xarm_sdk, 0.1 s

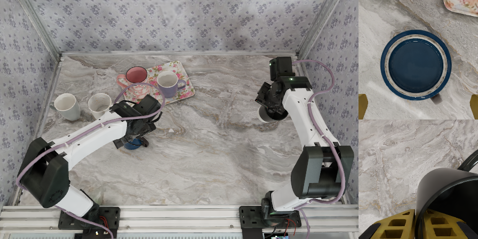R 357 -308 169, 41 -6 -91, -50 -85 -17, 6. L 269 165 115, 36 20 -91, 53 -85 2, 92. Camera -162 -1 958, 50 0 -87, 0 -100 0
right.set_servo_cartesian([357.3, -308.3, 169.0, -169.3, -22.0, -34.9])
right.set_gripper_position(53)
left.set_servo_cartesian([269.1, 164.6, 115.1, 178.7, -24.1, 32.4])
left.set_gripper_position(842)

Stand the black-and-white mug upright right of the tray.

right.set_servo_cartesian([342.2, -345.2, 146.0, -181.2, -11.3, -43.5])
right.set_gripper_position(0)
left.set_servo_cartesian([268.7, 170.6, 116.1, 180.5, -25.6, 31.5])
left.set_gripper_position(848)
